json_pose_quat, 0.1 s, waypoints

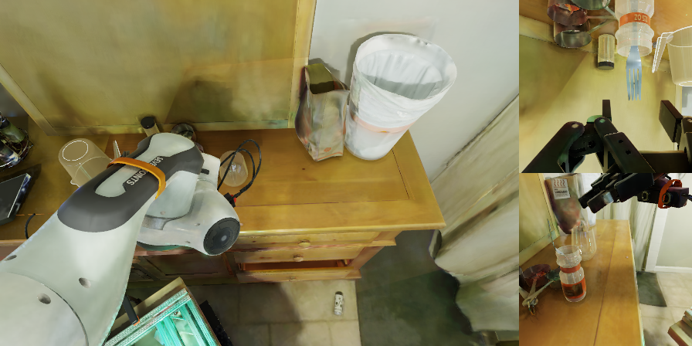R 215 459 206, 1 88 -48, -100 0 -2, 50. Camera 167 -7 820, 30 43 -85, 81 -58 -1
{"arm": {"position": [0.215, 0.459, 0.206], "rotation": [0.368, -0.612, 0.604, 0.355], "gripper": 0.050}}

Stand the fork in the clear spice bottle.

{"arm": {"position": [0.210, 0.451, 0.210], "rotation": [0.357, -0.611, 0.606, 0.361]}}
